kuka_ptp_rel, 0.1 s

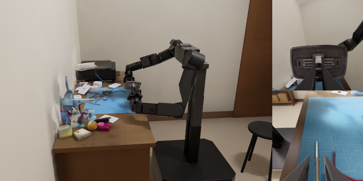R joints -43 53 52 -55 31 73 -72, 401 -369 56, 2 88 -47, 100 -2 -1, 27. L joints 23 -22 -28 75 6 -57 58, 404 61 191, 5 -80 60, -96 -21 -19, 10. Camera 561 1784 803, -10 -93 -34, -99 10 0

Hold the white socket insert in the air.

R: PTP_REL {A1 -0.23, A2 -0.03, A3 0.45, A4 0.24, A5 0.28, A6 -0.27, A7 -0.51}
R: GRIP(28.0)
L: GRIP(0.0)
